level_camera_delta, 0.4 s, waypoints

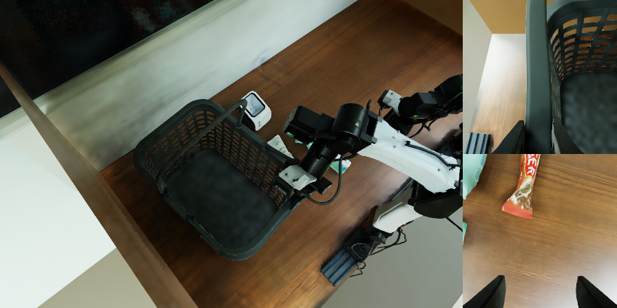R 494 846 536, -35 89 29, 62 -1 78, 48. L 132 682 217, -43 71 -55, -72 10 69, 20. Camera 1011, -1 89 45, 100 1 0

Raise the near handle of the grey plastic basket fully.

R501500500500500500501 L498499501501499501499
